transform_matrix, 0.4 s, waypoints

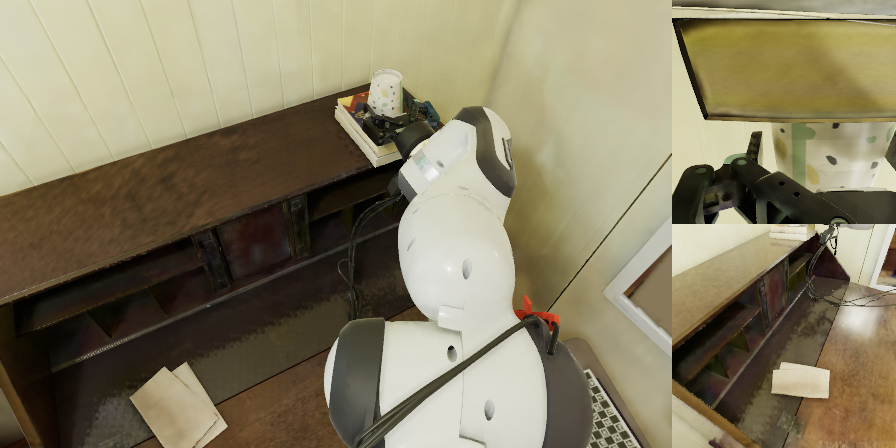R 796 -435 361, 100 -3 7, 3 100 0, 89. Camera 148 -2 897, 57 -28 -77, -44 -90 0
matrix: 0.066 0.032 0.997 0.796 -0.006 0.999 -0.032 -0.435 -0.998 -0.003 0.066 0.361; gripper: 0.089

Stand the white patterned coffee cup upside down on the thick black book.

matrix: 0.070 0.030 0.997 0.705 -0.008 1.000 -0.029 -0.430 -0.997 -0.006 0.071 0.396
